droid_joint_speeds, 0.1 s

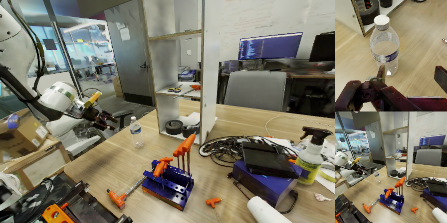R joints 60 36 -13 -114 -57 126 -36, 500 296 188, 54 -58 -62, -76 -65 -5, 69. Camera 134 -344 553, 73 54 -42, 56 -82 -8

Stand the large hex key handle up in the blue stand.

[-0.35, -0.33, 0.08, -0.46, 0.33, 0.54, -0.10, 0.48]
